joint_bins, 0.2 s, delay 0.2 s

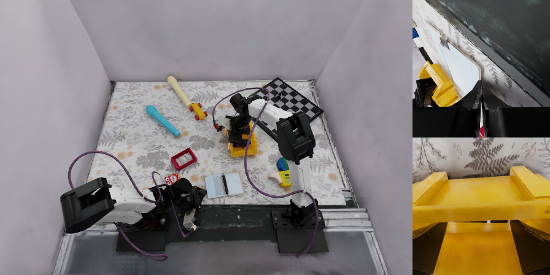R joints 26 125 97 -57 -14 -66, 374 -108 28, -3 24 -97, 100 6 -2, 92. L joints -65 65 4 17 13 102, 111 63 11, 11 -73 -67, -9 66 -74, 0. Camera -195 54 953, 53 0 -85, -1 -100 -1

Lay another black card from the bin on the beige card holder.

128 127 127 129 128 128 240 128 128 128 128 128 128 0
